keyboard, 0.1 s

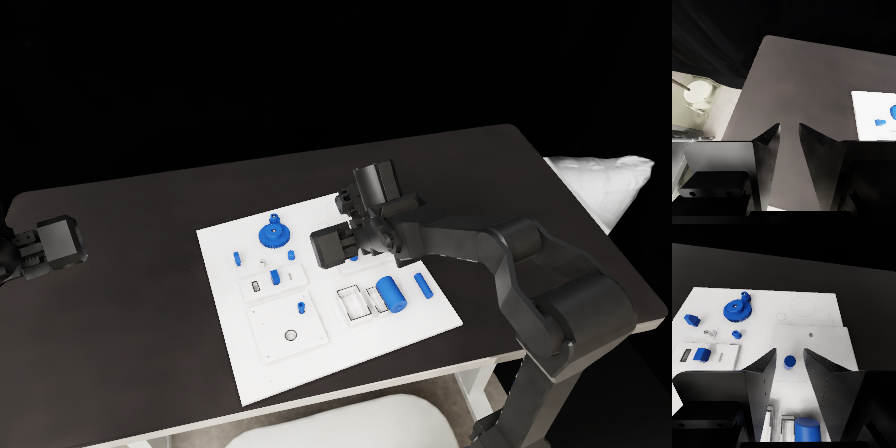R 31 622 568, -29 71 64, 91 0 41, 31. L -429 507 404, -25 81 53, 90 -1 44, 22. Camera 708, 0 72 69, 100 0 0

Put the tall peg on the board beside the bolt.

R> f3
